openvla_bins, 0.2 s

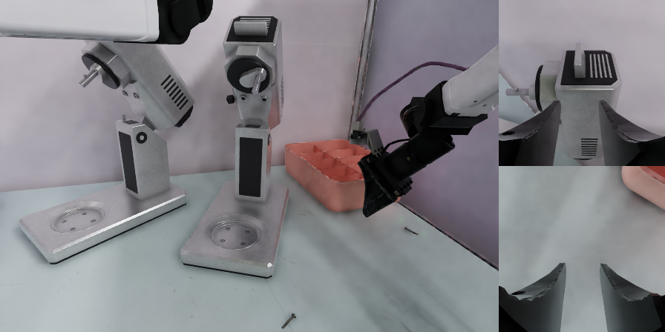R 255 85 663, -54 57 62, 64 -20 74, 34. L -212 -260 533, -80 -32 50, 53 -77 35, 36. Camera 399, 2 -92 -38

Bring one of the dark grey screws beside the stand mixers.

149 128 130 125 133 127 101 128 128 128 128 128 128 105
